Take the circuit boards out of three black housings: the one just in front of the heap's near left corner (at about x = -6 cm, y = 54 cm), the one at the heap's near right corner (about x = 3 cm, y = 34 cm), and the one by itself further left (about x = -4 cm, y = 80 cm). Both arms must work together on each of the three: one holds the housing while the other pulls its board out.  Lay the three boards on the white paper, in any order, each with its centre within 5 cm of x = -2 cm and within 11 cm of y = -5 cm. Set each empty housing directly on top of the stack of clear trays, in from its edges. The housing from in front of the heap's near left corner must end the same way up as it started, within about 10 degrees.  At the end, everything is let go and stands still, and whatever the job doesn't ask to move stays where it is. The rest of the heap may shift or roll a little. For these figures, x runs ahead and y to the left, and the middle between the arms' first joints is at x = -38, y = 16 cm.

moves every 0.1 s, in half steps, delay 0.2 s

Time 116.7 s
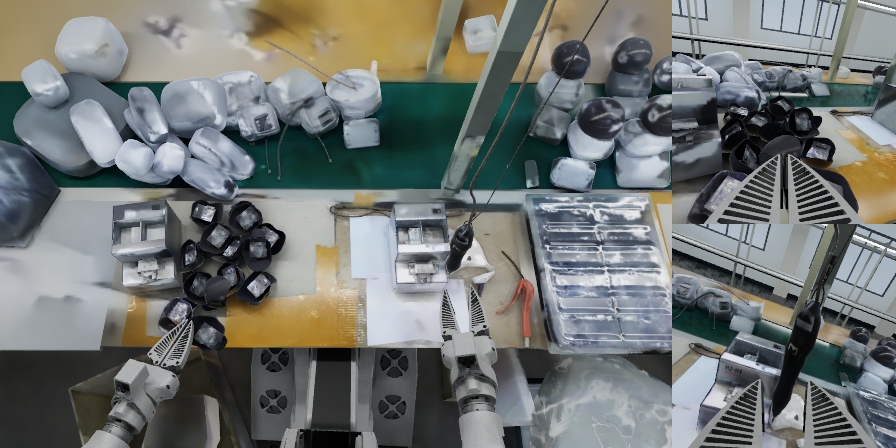C567 R566757319505535593594467508044e536722157 L419781306533536587594487470004e409708160

L569494515506506506497
L569496513504506506497
Re510500498 L569494515506506504497
Re510500498 L569498515506506506497e518524503
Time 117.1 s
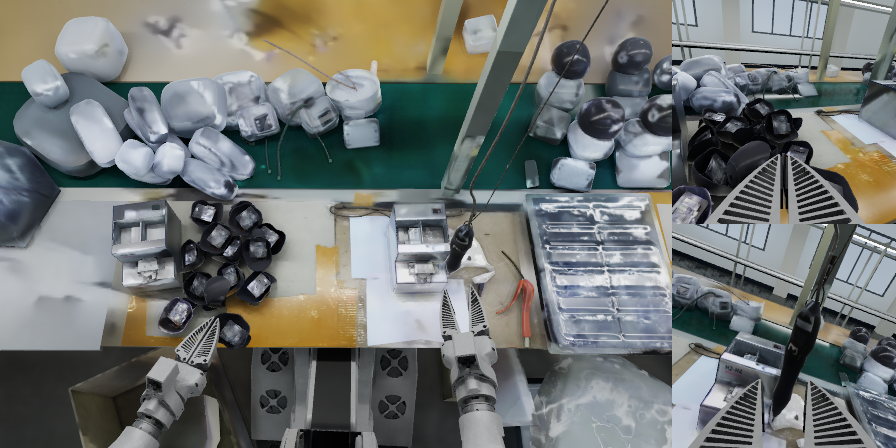C567 R566757319505535593594467508044e536723157 L434781308535534587594491466004e414712159

L569496519506504506497e518526505
R478514497494494500500 L567492521510506506497
R452528494488488503500 L567496521512510509497
R434532495488486503500 L569498521515510511497
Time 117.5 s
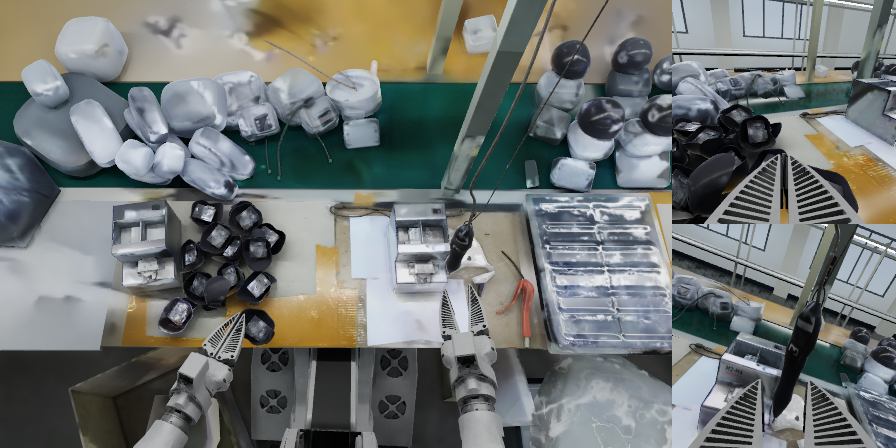C567 R565758319504536593594467509044e537723157 L448782311537533587593495462004e417716160

R434530495488486503500 L569496523514510509497
R436530495488484503500 L567496523514510509497
R436530497488484503500 L567496525514510509497
R436530497488484503500e517528517 L569498527514510509497
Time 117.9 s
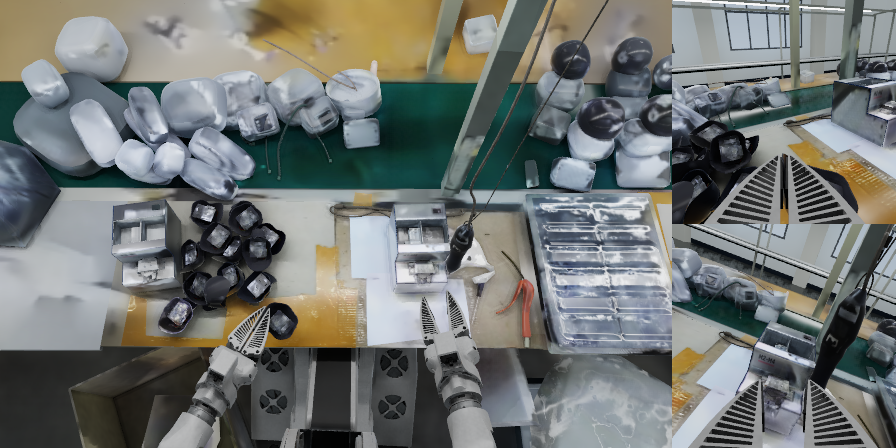C567 R554765317495544589593470520044e542724157 L462782315541528587590505456004e418722163

R436528497488484503500e515532521 L569498527515510511497
R436528497488486503500 L569496527515510511497e492540536
R438528499488486503500 L569496527514510509497e490540538
R438528499490484502500 L569498525514512509497
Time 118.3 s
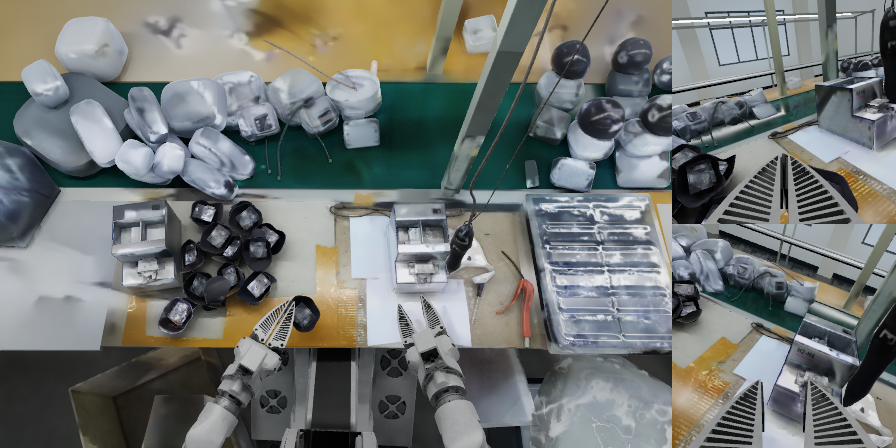C567 R541772316485553584591475532044e545730160 L476782319545523586586516451004e419730169

R438528499490484502500 L569496525514510509497
R438534495488486503500 L569496527514510509497
R440532497488486501500 L569496527514510509497
R464518500492490500500 L541494518508506506497
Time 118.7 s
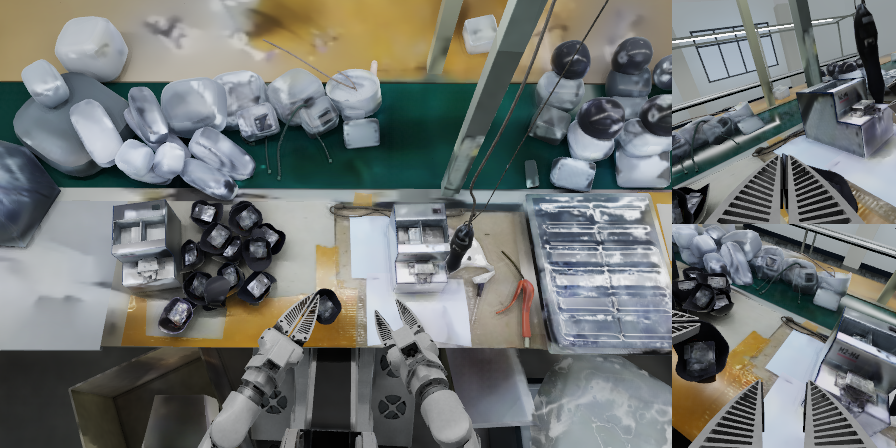C567 R528778314475559577588480544044e550738167 L490783324549519585581526447004e418738176

R472514505494492500500e491526530 L535494516508506506497
R466522504492490500500e483524531 L543500516508506508497
R460520502492490502500 L543498516508506506497
R478510505496494500500 L527496511506504504497e495514522
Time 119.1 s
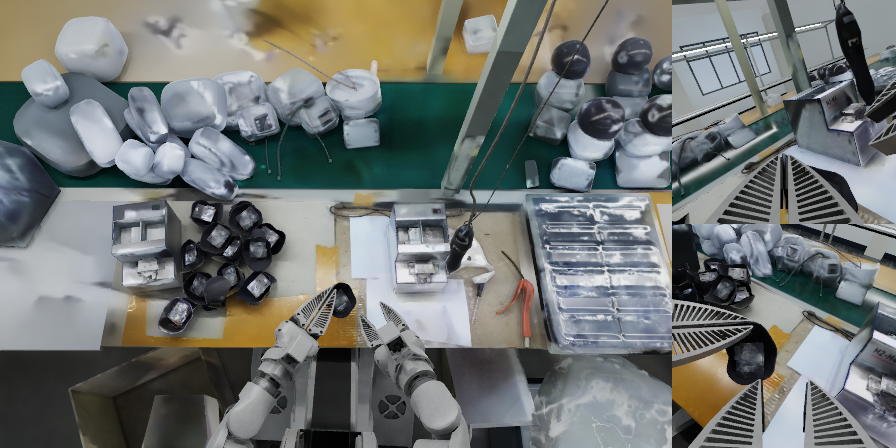C567 R520783314470564570584484551044e552744174 L500783327552516584577533445004e420743181

R486512511 L512496505e493506512
R487514513e468500503 L504500500
R487514513e460496500 L504502500
R482510509
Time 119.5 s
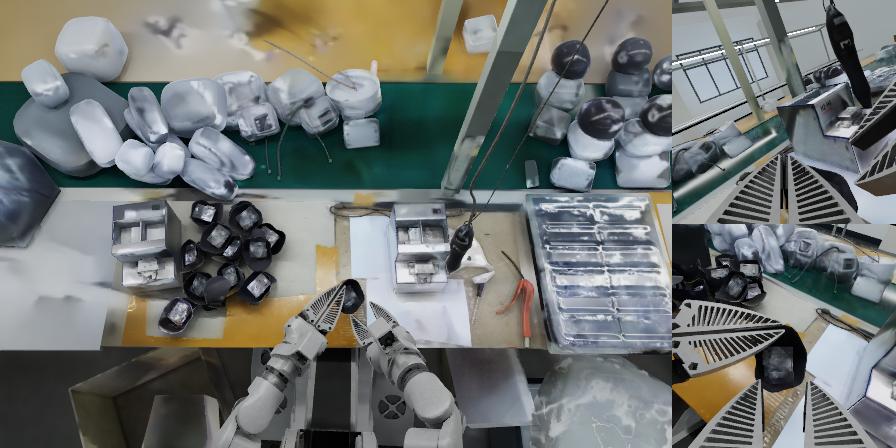C567 R516786315467566568583485554044e551748179 L504782329554514583576536445004e420745185

R488510507
R490506506
R490506506e478496499
R492506508e474496499
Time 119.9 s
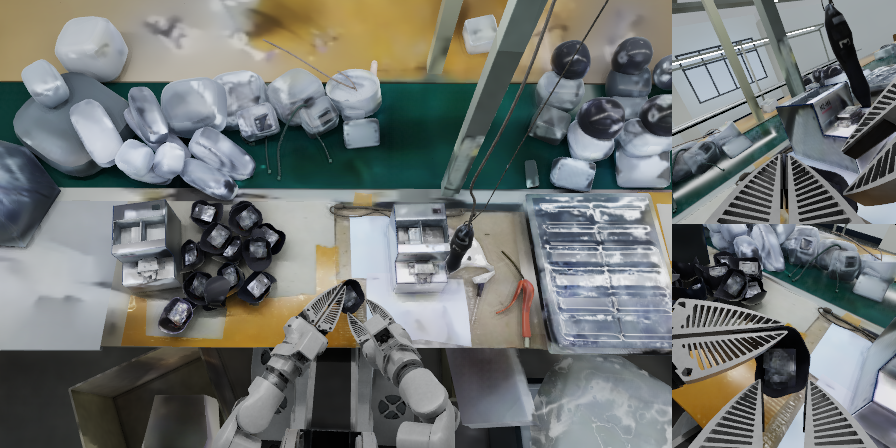C567 R514789317467566567583486554044e546748179 L504782329554514583575536445004e420746185

R490508504
R494506502
R496502502
R496500502
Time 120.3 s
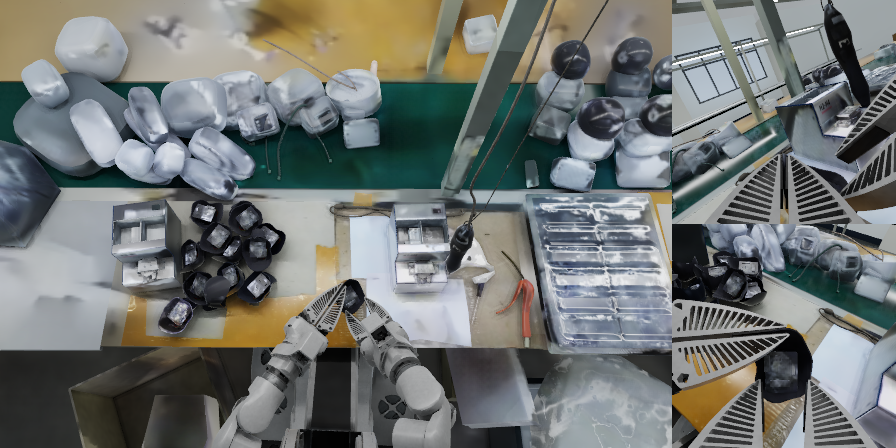C567 R513790318467566568583486554044e542748180 L504782329554514583575536445004e420746185

hold
hold
hold
hold
hold
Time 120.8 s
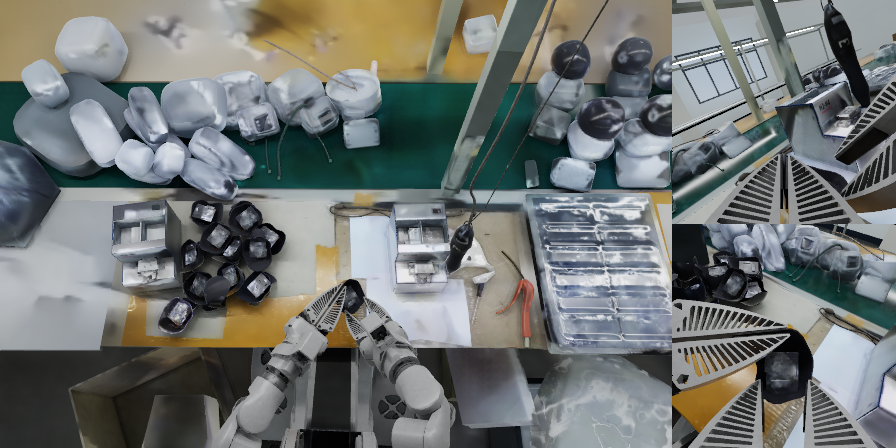C567 R513790318467566567583486554044e542748180 L504782329554514583575536445004e420746185

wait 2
R496502506
R493502512
R493502512
R494502510e476500509
R494502510498502502500e472498507
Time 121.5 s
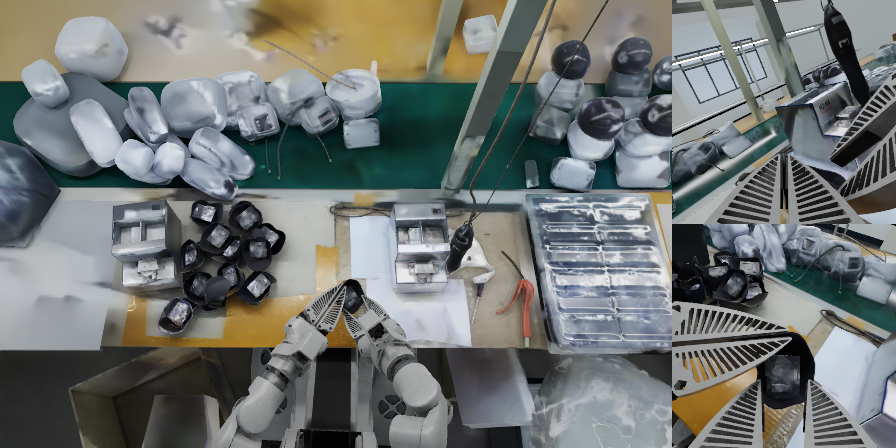C567 R512790320467566568582485555044e542749182 L504782329554514583575536445004e420746185

R490500508
R494500506
R498502504
R498504504
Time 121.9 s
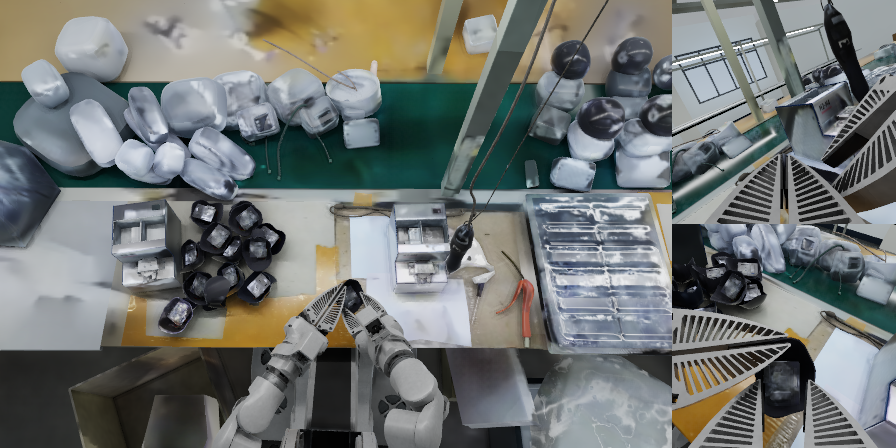C567 R510790322467566567583486554044e538749184 L504782329554514583575536445004e420746185

R498504502e486494499
Re486494497
hold
R504502498
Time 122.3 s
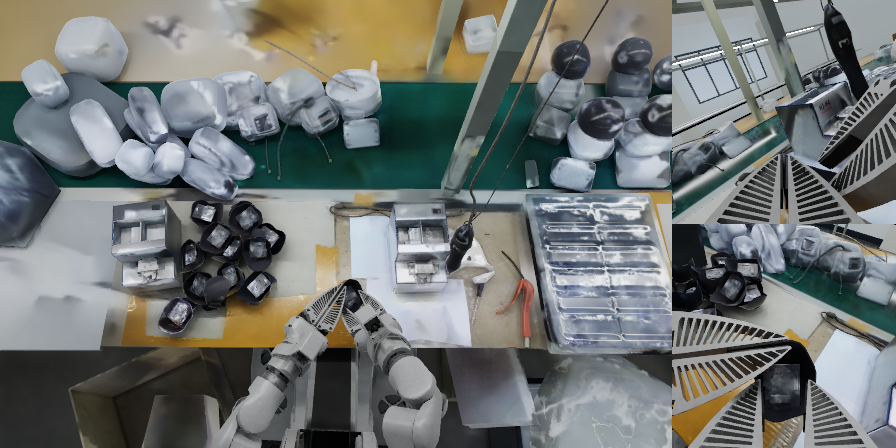C567 R510790322467566568583486554044e537749184 L504782329554514583575536445004e420746185

R504502498
R502502498
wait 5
R500502504
R500506506
R498508508
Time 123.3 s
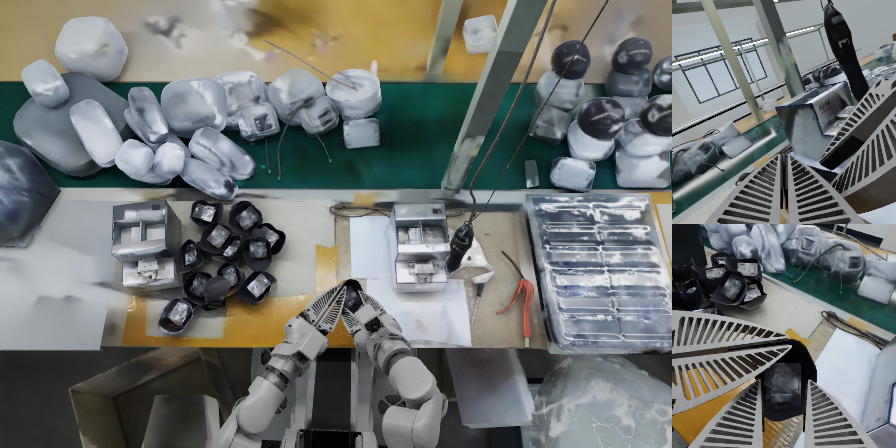C567 R510791322467566567583486554044e536749184 L504782329554514583575536445004e420746185

R494506510
R496504510
R496504508
R496506510
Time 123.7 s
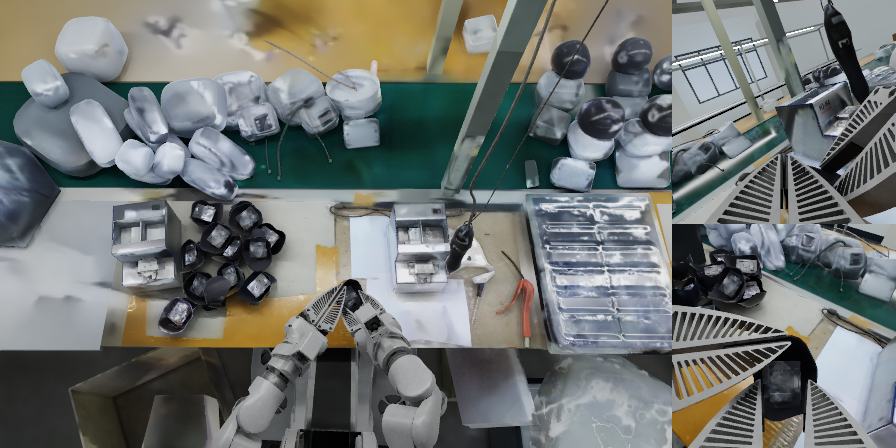C567 R510793323467567567583487554044e536749185 L504782329554514583575536445004e420746185

R494506510
R494504508
R496500504
R498500504
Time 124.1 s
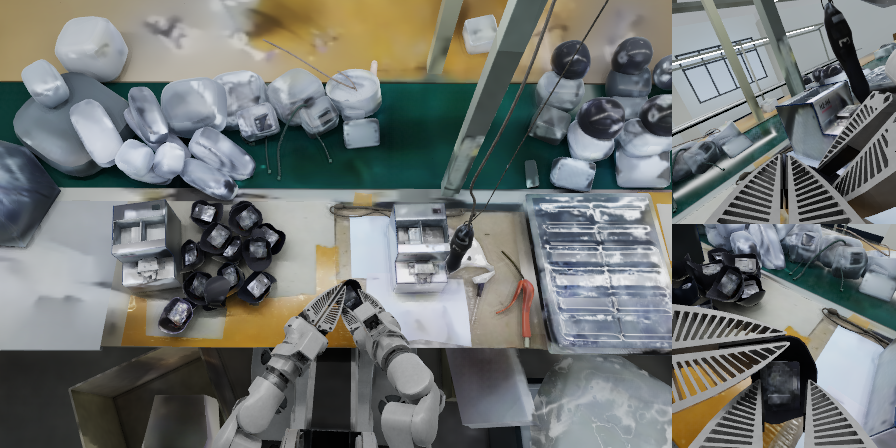C567 R510794324467566567583486554044e535749186 L504783329554515583575536445004e420746185

hold
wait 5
R498498502502500500486
R498498502502500500486
R500500504502502498494
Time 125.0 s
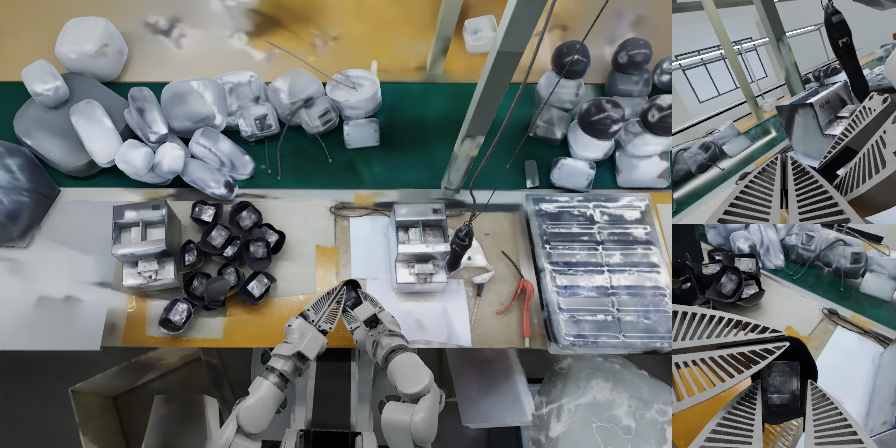C567 R509794324467566567583487554041e535749186 L504783329554515583575536445004e420746185

R500498504500502498495
R500498502500500500495
R504494496500500500505
R508490490
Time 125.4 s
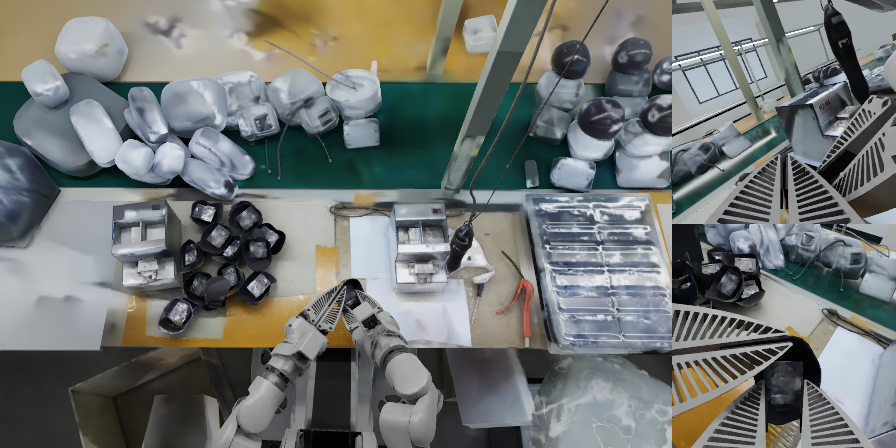C567 R509794324467566567583486554037e535749185 L504782329554514583575536445004e420746185

R513482477
R517476467 L496504500
R516472459 L496502500
R516472457 L496502500
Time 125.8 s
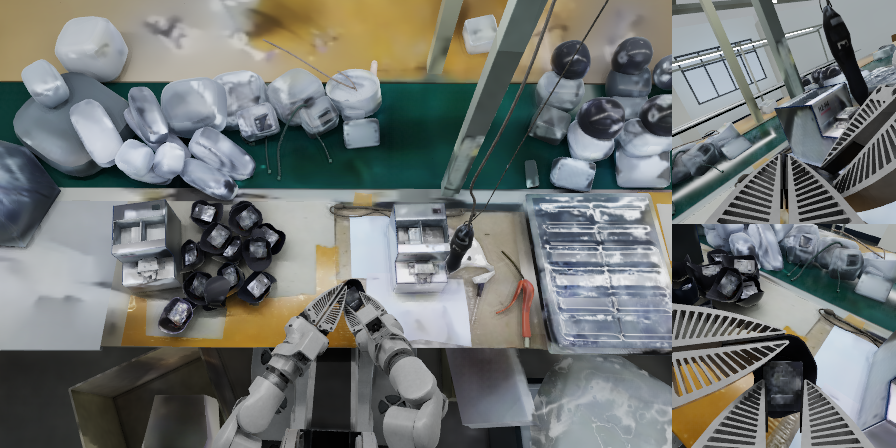C567 R512791322468566568583486554037e536748183 L505782329554514583575536445004e420746185

R509484474
R501496488e495490486
Re494494494
hold
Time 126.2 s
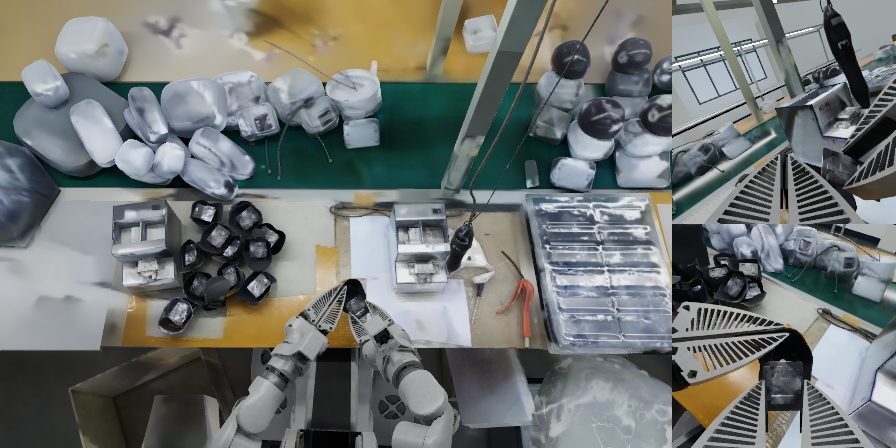C567 R514787316468566567583486554037e538745177 L504782329554514583575536445004e420746185

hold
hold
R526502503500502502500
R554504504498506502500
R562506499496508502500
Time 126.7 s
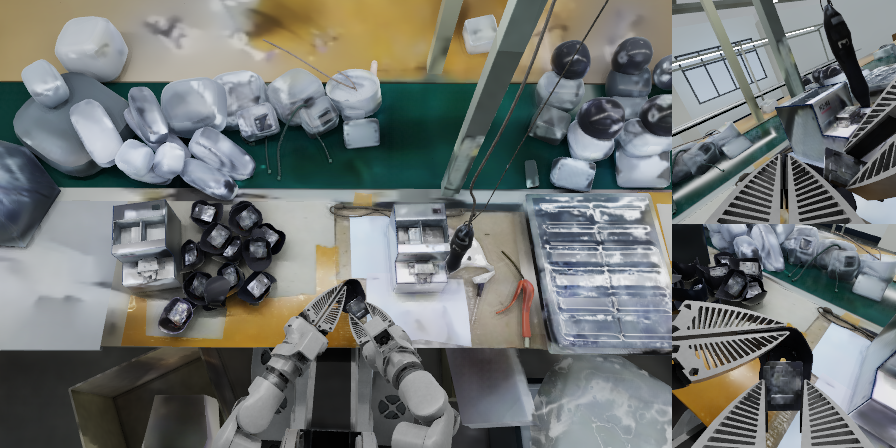C567 R516787315468566567583486554037e538745177 L504782329554514583575536445004e420746185

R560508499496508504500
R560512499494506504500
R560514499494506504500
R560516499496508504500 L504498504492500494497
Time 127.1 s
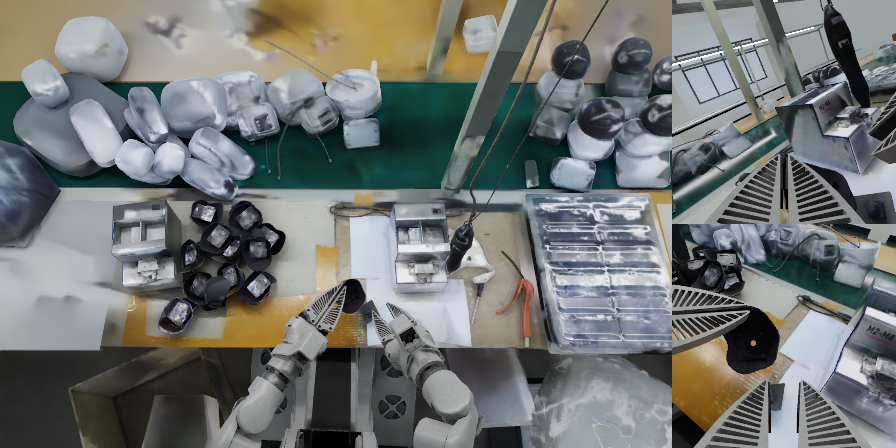C567 R529789316471568567586489549030e539746179 L504782329554514583575536445004e420746185

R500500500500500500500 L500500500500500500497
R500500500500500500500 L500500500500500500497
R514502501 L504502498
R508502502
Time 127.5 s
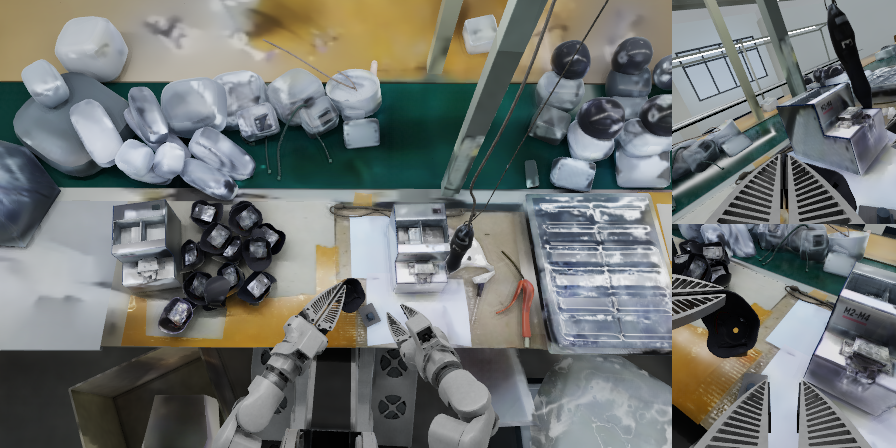C567 R537791315472569567588490547030e539747180 L504782329554515583576535444004e420746185

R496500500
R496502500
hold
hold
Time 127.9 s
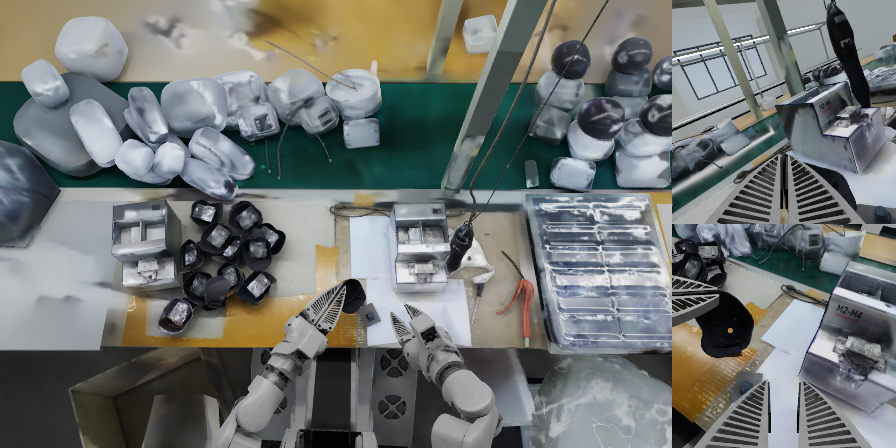C567 R538791316472569567588490546030e539747181 L504783329554516583576534444004e420746185

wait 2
R478518495494502502533
R456538490488506503533
R449550488484508505516
R454550490484508505500
R476528497490504502500
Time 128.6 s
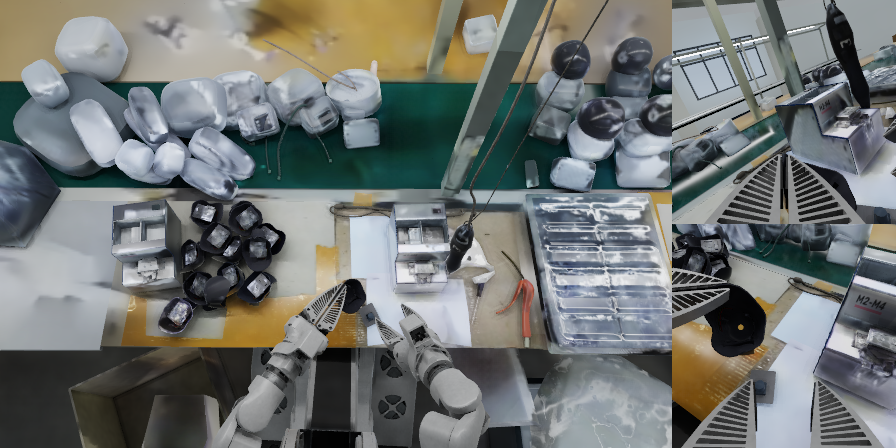C567 R532796314472572564589495545061e537747181 L504782329554516583576534444004e420746185

R482526507494502500500
R476534511496502500500e463498518
R474536511496502500500e457494516
R484520507
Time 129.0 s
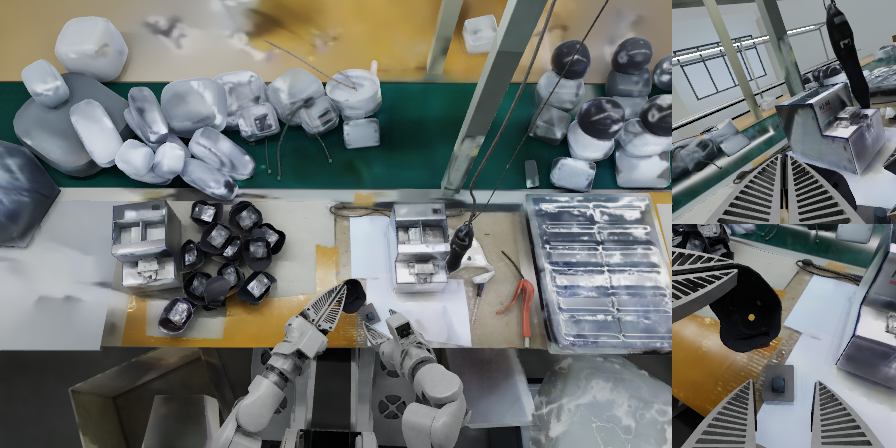C567 R526803314473576559590499543062e535749185 L504782329554516583576534444004e420746185

R492514510
R495516514
R493516514
R497512512
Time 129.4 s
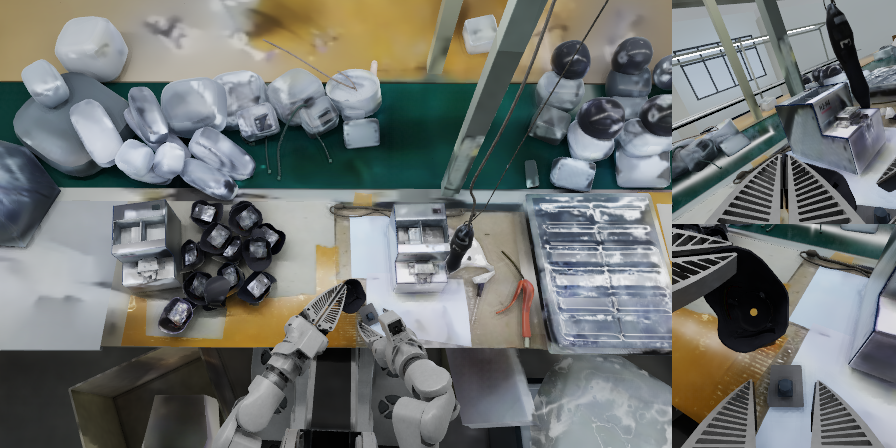C567 R523808316473577558591500542062e530748187 L504782329554516582576534444004e420746185

R498510510
R498510508
R498508508
R498508508
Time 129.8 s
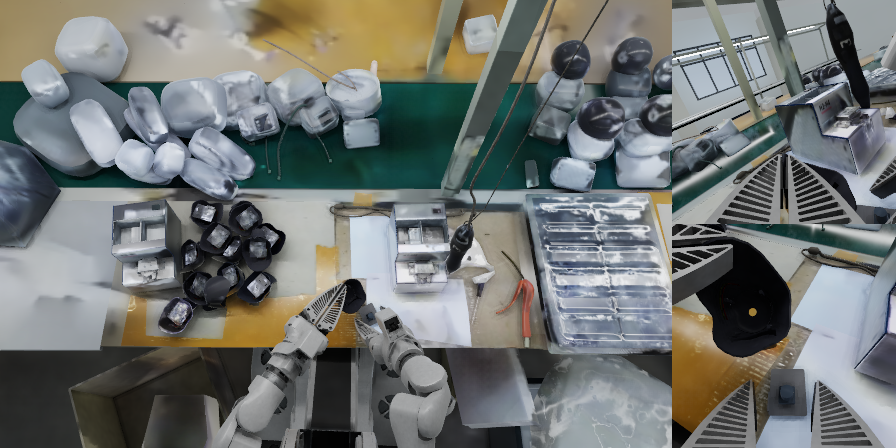C567 R521811318473577558591500542062e529748188 L504782329554516582576534444004e420746185

R500508508
R500506506
hold
hold
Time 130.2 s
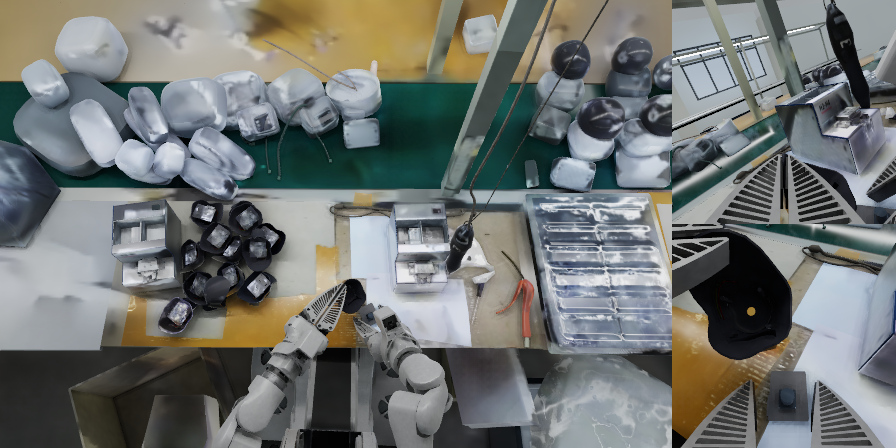C567 R521812319473577558591500542062e528749189 L504782329554516582576534444004e420746185

hold
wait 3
R500500500500500500466
R500500500500500500466
R500500500500500500485
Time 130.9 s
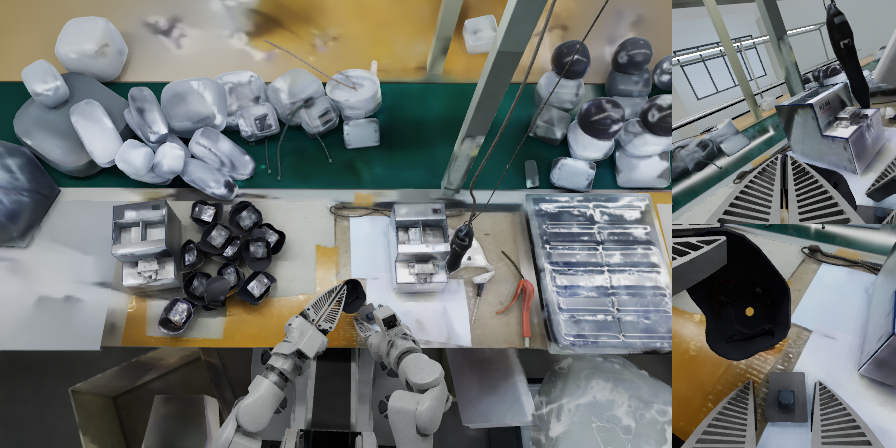C567 R521813319473577558591500542052e528749189 L504782329554516582576534444004e420746185

R500500500500500500493
R500500500500500500493
R500500500500500500492
R510482498
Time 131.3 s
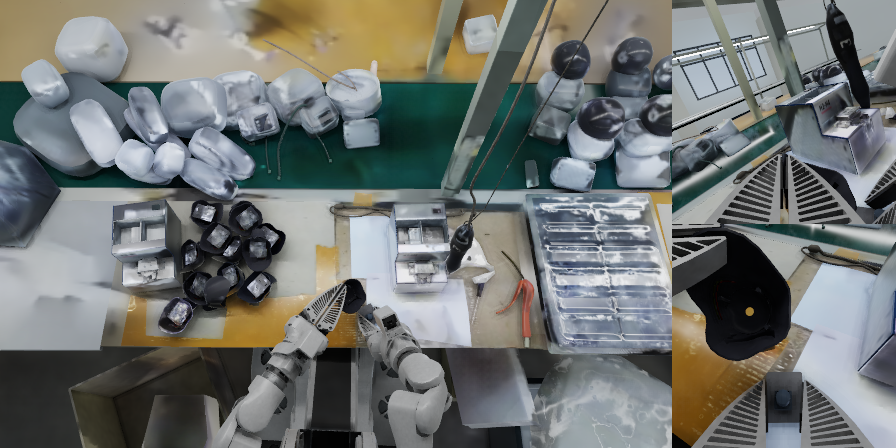C567 R521813319473577558591500542036e528749190 L504782329554516582576534444004e420746185

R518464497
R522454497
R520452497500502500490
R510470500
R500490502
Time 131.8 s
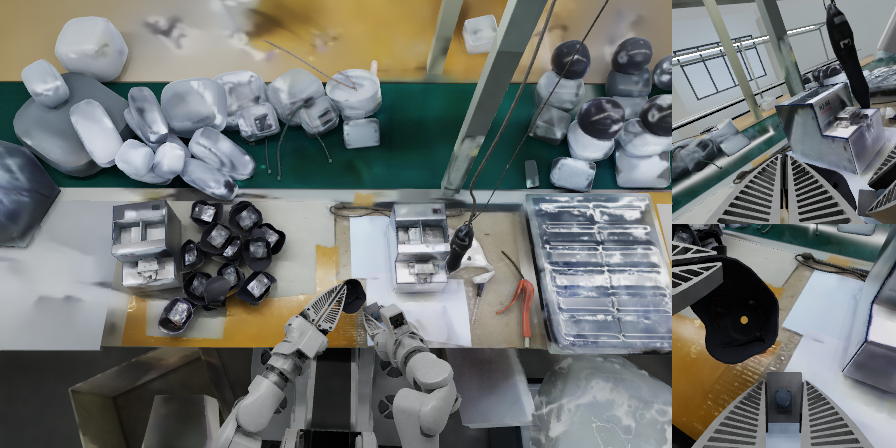C567 R525806319473577558591500541036e531750191 L504782329554516582576534444004e420746185

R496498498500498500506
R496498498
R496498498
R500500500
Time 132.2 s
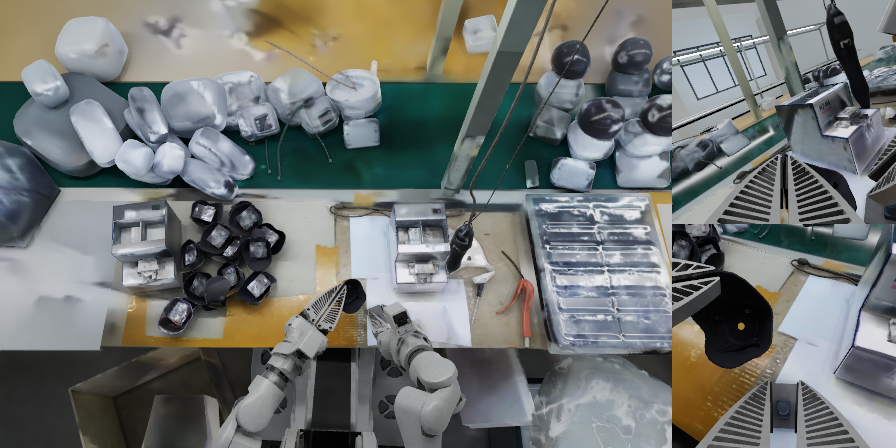C567 R526804319474577559591500541026e533752192 L504782329554516582576534444004e420746185

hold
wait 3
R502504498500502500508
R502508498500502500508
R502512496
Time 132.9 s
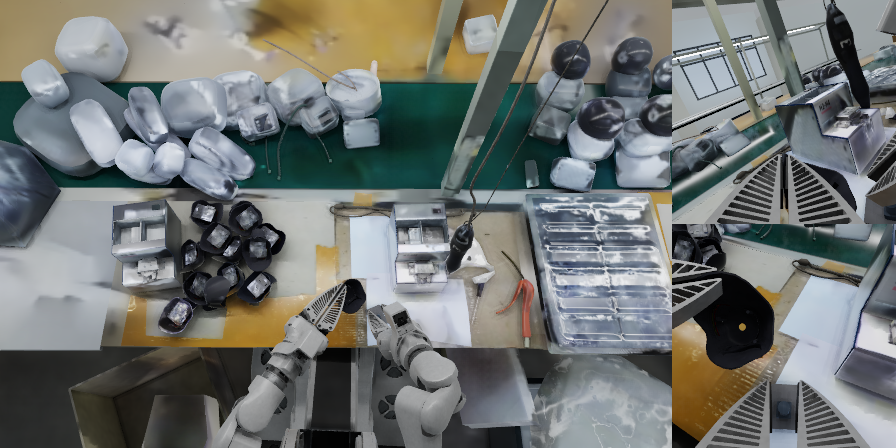C567 R526804319473577559591500541028e533752192 L504782329554516582576534444004e420746185

R502514494
R502514494e481488489
R504514494500502500500e480488491
R502512494
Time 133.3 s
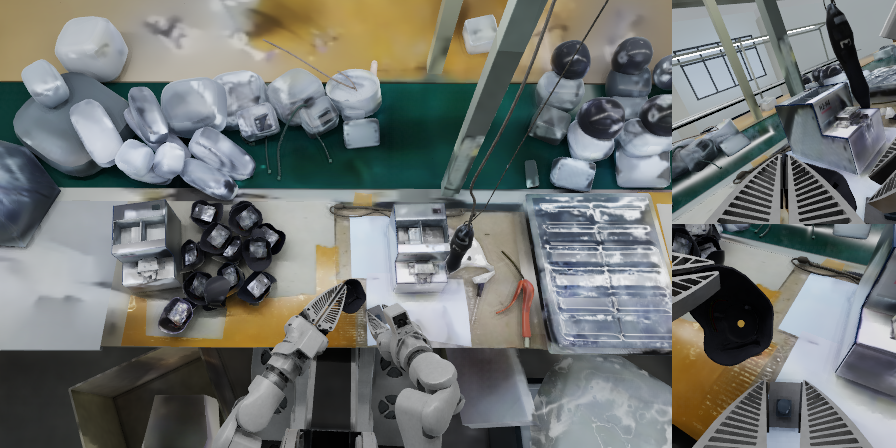C567 R526805319474576559591500541034e531751190 L504782329554516582576534444004e420746185

R502512494
R502512496498502500500
R504514496
R504514496500504500500
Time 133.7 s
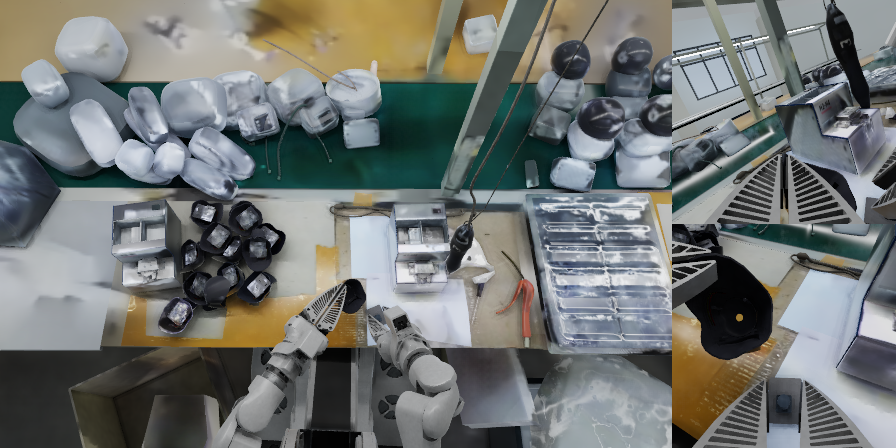C567 R526807318474576559592500540034e529749189 L504782329554516582576534444004e420746185

R502512496
R502514494
R504512496
R502506496
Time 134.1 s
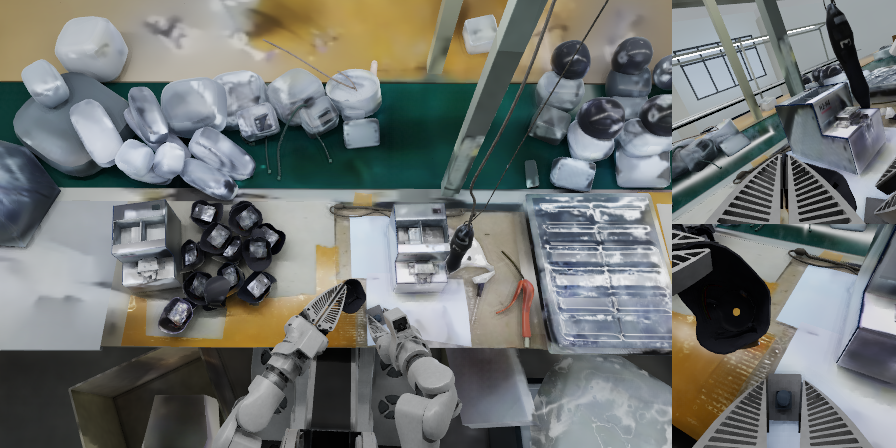C567 R527809318475576560592500539034e528748188 L504782329554516582576534444004e420746185

Re508502496
Re508502496
hold
hold
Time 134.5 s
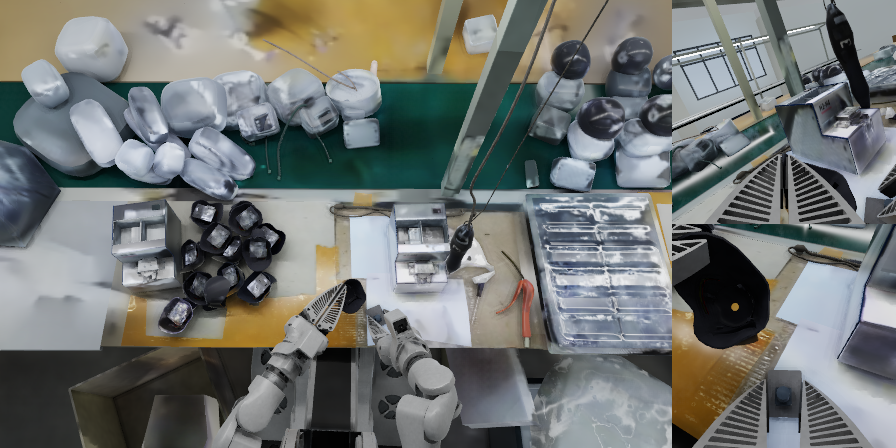C567 R527811317475577559592500539034e528748187 L504782329554516582576534444004e420746185

hold
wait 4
R498502498500500500474
R500502498500500500474
R500500500500500500491
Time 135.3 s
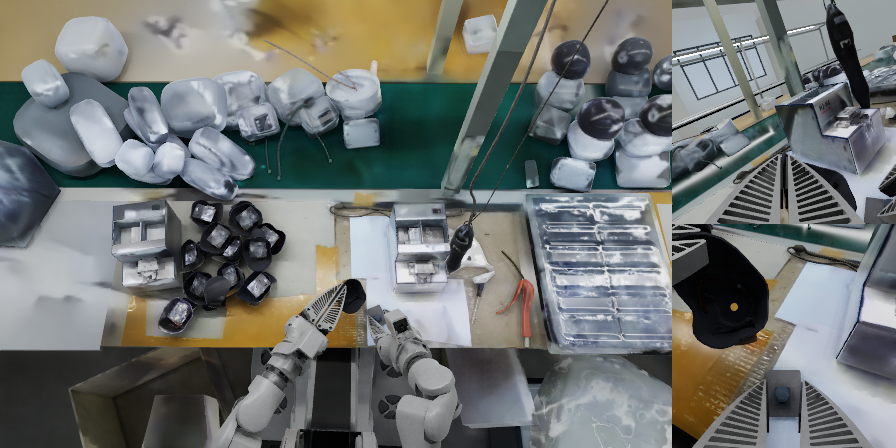C567 R527811317475576560592500538025e528748187 L504782329554516582576534444004e420746185

hold
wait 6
R510476498
R518450497500502500500
R536452498
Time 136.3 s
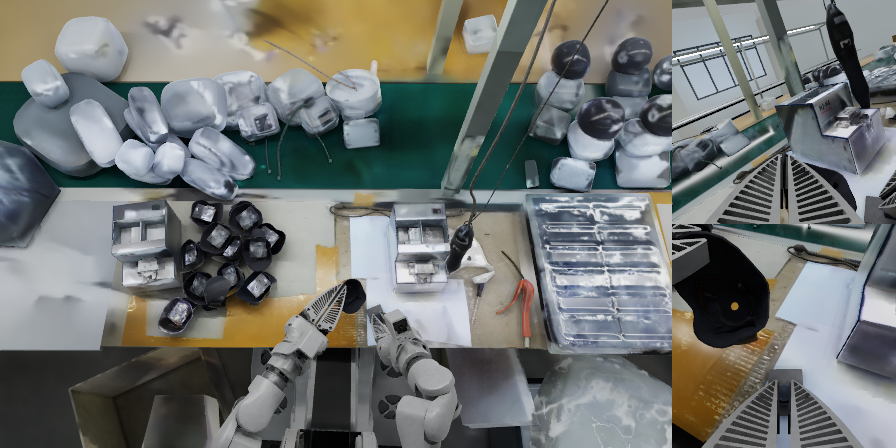C567 R527810317475577559592500538010e529748187 L504782329554516582576534444004e420746185

R550466498502502500500
R564484495
R562492495500502500500
R562496495
